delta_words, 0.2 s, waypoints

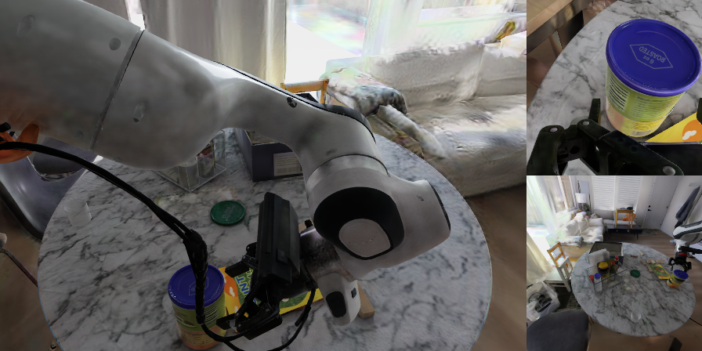R -59 479 332, -80 60 5, 5 -2 100, 90. Camera 573, 1 58 81, 100 -1 0

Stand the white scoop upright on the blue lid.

R right 18 up 48 away 2 tipnear 1 tipright 1 close 2
